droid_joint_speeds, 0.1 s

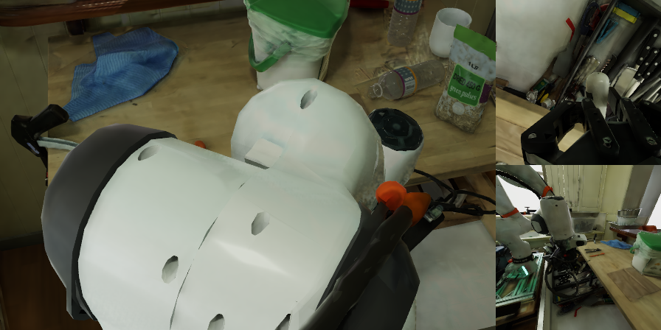R joints -25 -15 -16 -160 12 154 -82, 327 -251 54, 22 2 -98, -49 87 -9, 28. Camera -190 2 860, 66 -13 -74, -19 -98 0

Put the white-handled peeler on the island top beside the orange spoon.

[0.04, 0.02, -0.04, 0.03, -0.05, -0.05, 0.03, 1.00]
